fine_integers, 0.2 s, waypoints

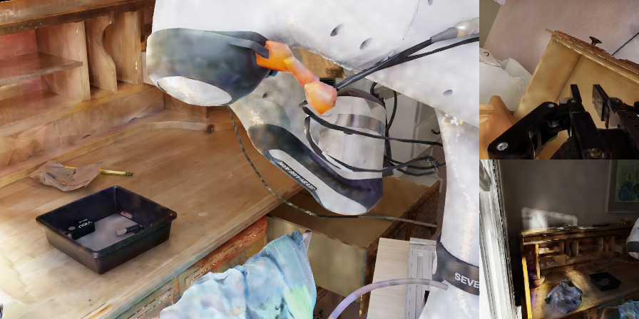R 156 -400 219, -40 -72 -57, -25 68 -69, 21. Camera 108 661 715, 26 -88 -40, -96 -28 0
15568,-40033,21908,913,-24204,10954,2057

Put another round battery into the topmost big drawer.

19175,-37827,24009,3086,-23721,10655,2057
